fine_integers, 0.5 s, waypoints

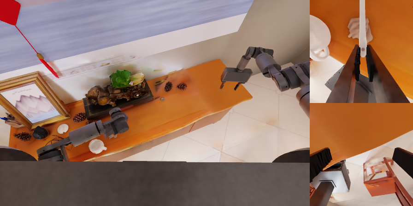R 705 -534 168, -13 1 -99, -7 -100 0, 96. L 391 266 83, -3 23 -97, 69 -70 -18, 9. Base. Camera 64 0 1036, 51 0 -86, 1 -100 0
70480,-53365,16790,-31249,1057,2014,9600,39144,26624,8308,-27080,-10903,-869,868,0,0,0

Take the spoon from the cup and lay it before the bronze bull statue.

70471,-53376,16804,-31251,1085,2041,9600,45677,24061,4405,-25966,-13678,-4470,411,-1,2,-3
